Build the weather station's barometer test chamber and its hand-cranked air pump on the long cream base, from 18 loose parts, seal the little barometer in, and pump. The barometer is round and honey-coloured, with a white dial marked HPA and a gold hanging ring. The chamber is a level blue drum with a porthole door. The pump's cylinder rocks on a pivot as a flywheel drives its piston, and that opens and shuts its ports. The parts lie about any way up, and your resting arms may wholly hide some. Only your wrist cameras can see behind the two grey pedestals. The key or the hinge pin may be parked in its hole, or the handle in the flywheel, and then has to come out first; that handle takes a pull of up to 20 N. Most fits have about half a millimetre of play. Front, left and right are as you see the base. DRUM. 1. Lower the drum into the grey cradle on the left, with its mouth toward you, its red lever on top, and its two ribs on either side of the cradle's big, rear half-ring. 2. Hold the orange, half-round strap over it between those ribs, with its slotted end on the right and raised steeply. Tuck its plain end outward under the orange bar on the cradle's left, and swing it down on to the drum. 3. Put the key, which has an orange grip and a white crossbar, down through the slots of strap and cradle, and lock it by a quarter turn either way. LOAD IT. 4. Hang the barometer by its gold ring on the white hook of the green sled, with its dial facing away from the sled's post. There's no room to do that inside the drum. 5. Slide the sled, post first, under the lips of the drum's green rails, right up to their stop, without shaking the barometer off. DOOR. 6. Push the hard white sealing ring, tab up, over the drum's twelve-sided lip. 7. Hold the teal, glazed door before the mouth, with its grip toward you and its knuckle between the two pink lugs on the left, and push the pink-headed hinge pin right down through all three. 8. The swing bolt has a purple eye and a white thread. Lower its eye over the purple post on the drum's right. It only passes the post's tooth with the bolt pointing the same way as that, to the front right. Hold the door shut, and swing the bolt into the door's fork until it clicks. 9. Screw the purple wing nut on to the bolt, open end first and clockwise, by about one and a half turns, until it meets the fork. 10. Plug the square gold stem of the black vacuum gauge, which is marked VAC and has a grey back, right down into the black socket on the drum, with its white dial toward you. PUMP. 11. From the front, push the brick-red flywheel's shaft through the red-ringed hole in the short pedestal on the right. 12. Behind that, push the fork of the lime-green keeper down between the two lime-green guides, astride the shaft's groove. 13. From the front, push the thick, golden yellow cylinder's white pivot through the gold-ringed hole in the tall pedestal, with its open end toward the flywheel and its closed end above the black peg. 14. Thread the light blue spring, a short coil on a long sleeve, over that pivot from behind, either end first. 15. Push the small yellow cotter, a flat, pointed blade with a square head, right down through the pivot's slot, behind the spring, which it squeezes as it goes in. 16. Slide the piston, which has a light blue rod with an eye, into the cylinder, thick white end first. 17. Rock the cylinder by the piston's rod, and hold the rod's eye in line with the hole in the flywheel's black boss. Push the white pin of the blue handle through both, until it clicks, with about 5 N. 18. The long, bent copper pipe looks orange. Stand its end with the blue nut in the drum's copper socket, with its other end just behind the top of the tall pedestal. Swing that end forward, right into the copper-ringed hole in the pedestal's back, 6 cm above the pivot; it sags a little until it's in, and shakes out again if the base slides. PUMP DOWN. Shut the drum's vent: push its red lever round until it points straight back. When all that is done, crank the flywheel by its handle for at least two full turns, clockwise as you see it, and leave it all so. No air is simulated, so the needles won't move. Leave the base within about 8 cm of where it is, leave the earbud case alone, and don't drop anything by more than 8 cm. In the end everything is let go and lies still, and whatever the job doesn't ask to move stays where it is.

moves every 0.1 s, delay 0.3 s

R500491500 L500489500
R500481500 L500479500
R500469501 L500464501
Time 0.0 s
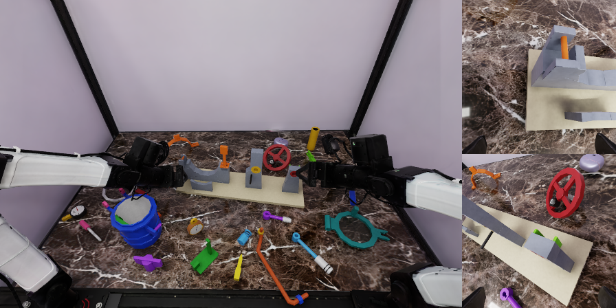C540 R555618373451557566587538532096 L446636385530574561595475483095

R499454503 L502447504503500498500
R499443504504500501500 L502431505504500497500
R500442501 L500425503504501497500
R508458497500496498500 L485447496498508499500
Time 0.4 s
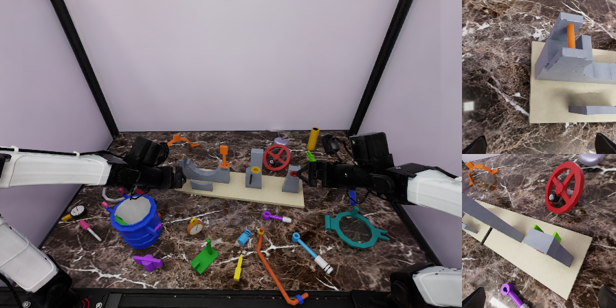C540 R555615372452559565587538531096 L445634384528577558596477484095

R516473493497492495500 L471471489494515500500
R524496485496485493500 L459491481491521499500
R528509480495479493500 L460497475492526497500
R524513474498474497500 L470494468496531492500
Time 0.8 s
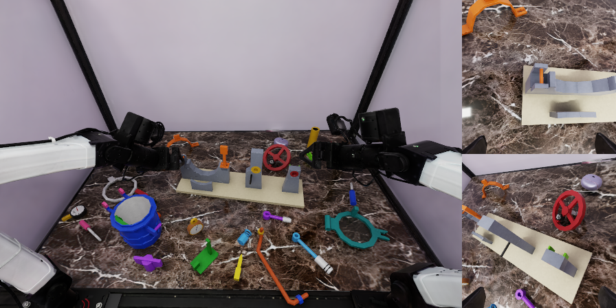C540 R556601373451557566587537532096 L443617386532575558595474481095

R519509471500471501500 L477492462498533489500
R513499470506471507500 L482486460503532485500
R510493470509472511500 L487481460507531482500
R506486472512475514500 L491475461511528480500
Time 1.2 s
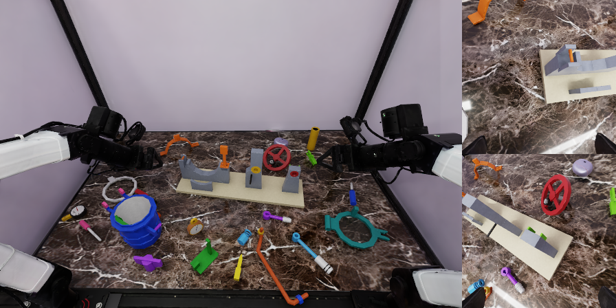C540 R569605369447564556585534540096 L428618381544578545589469467095

R503483474514479515500 L494471464514525479500
R497484480512483513500 L501474472513520483500
R492486485509487510500 L503474476514517484500
R489491489505490508500 L504475479513514485500
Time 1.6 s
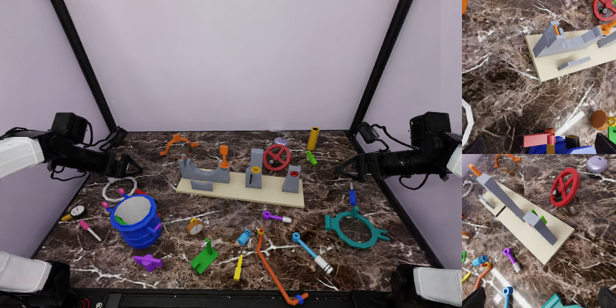C540 R576605364434556550574537556096 L419614373563568538575458449095

R490493492502493506500 L501475480513511485500
R491494493501495506500 L501478483511509487500
R492495494500496505500 L503479484511508488500
R493495495500496505500 L504481487510507489500
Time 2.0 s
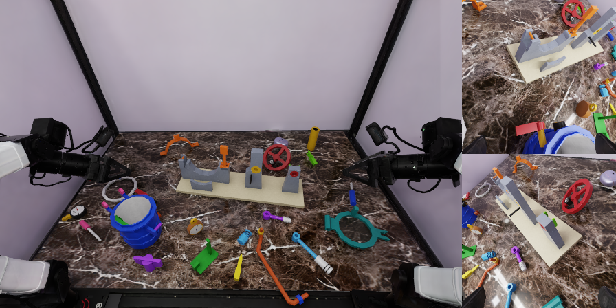C540 R576602361428549549568535564096 L417608368575554538564456437095

R494496496500497505500 L503482488509506490500
R496497497500498503500 L502482489509505491500
R498498499 L501482489509505491500
L501483489508504491500
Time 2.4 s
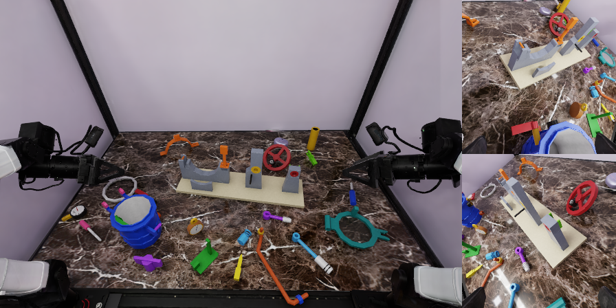C540 R575602360426547547565537566096 L417605366579547539559456432095

L502485490506504492500
L504488491505504493500
L505490492504504494500
L504491493503503495500
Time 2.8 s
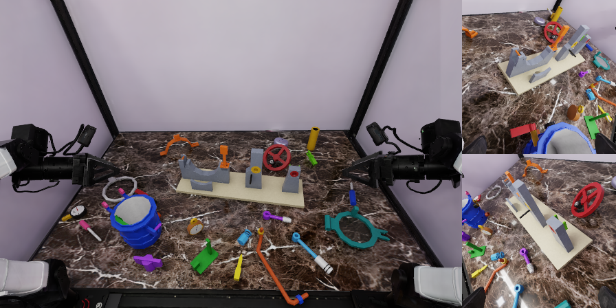C540 R574601360424546547564538567096 L415603365582541540556458429095

L504491493502502495500
L503492494502502495500
L503493495502502496500
L502495496501502497500
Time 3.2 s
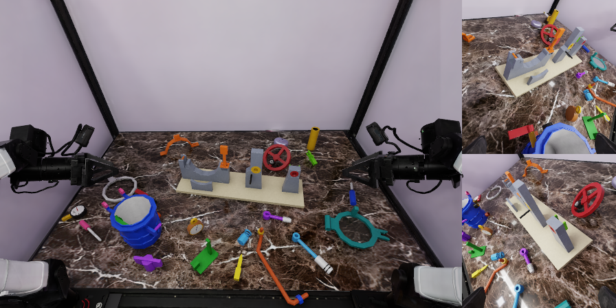C540 R574601360424546547564538567096 L416602365583540540555458428095

L502498498
hold
hold
hold
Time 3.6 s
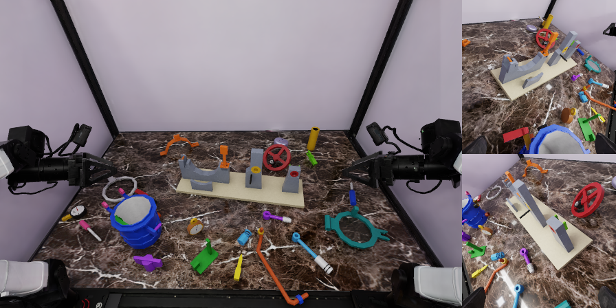C540 R574601360424546547564538567096 L417600363585536539552458426095

hold
L506494506493500503500
L512487511486500505500
L518480515479499508500
L520478518475497511500
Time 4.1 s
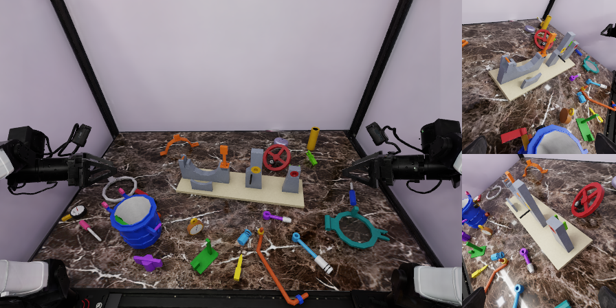C540 R574601360424546546564538567096 L417600363585536539552457426095

L519483515472494514500
L519487513470491515500
L519489510470488517460
L520490507471486519460
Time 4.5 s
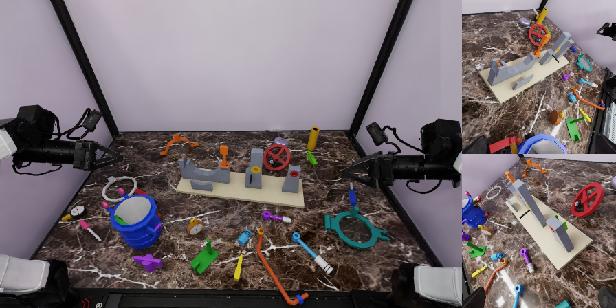C540 R574601360424546546564538567096 L424591367584546529551449431095

L520491503473484520460
L520492501475483522483
L518497498477481523489
L517500496478479524500
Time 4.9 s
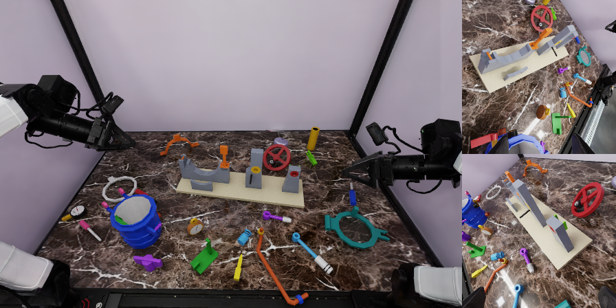C540 R574601360424546547564538566096 L435584369575564517562442447045

L513509492480478525500
L511515490482477526500
L505528488485477527500
L502536487487478527500
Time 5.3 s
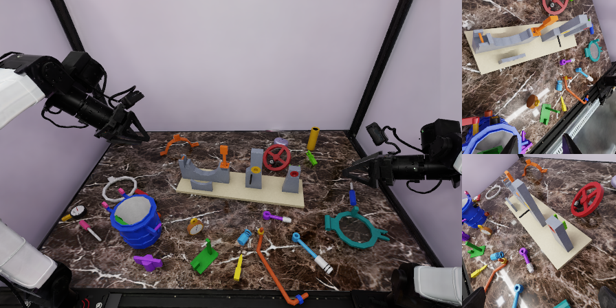C540 R574601360424546547564538566096 L443582366562578511575445463039

L496529494492481521500
L491535494494484520500
L489540494494486520500
L490545490494488521500
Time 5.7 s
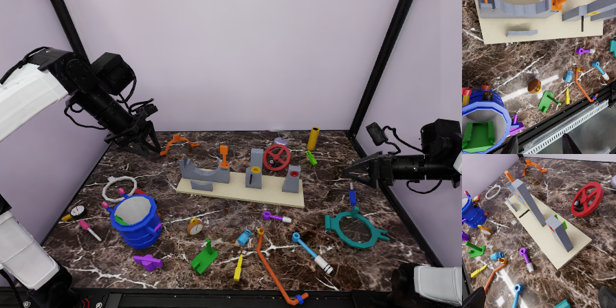C540 R574601360424546547564538566096 L448589359544590504588458480039

L492543488497489520500
L490540490500490518500
L489536493502491516500
L490524499505492512500
